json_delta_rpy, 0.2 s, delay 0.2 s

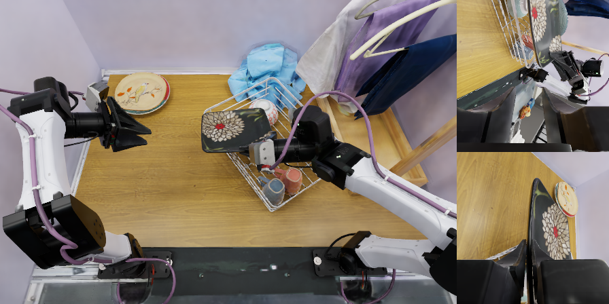R 243 0 238, 13 94 -33, 77 11 63, 7. L 262 247 289, 37 -79 -49, 19 -45 87, 36. Camera -111 42 853, 49 -1 -87, -1 -100 0

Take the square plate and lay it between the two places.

{"right": {"position": {"x": -2.2, "y": 9.0, "z": -9.8}, "rotation": {"roll": -1.4, "pitch": -1.6, "yaw": 2.7}, "grip": 0.00}, "left": {"position": {"x": 0.1, "y": 0.4, "z": 0.2}}}
